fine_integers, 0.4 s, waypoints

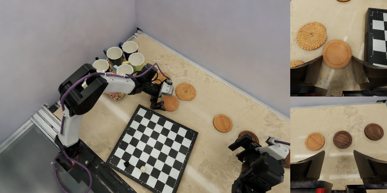R 465 -280 91, 89 -4 -46, -4 -100 0, 88. L 456 113 19, 32 -83 -46, -93 -36 0, 88. Camera 142 -1 762, 32 27 -91, 62 -78 -1
46482,-28039,9060,26608,-562,16185,8800,45644,11299,1892,18768,-12957,11382,8843

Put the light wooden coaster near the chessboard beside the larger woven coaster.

46482,-28048,9059,26607,-565,16185,8860,46165,11611,1533,19356,-12958,11140,6846
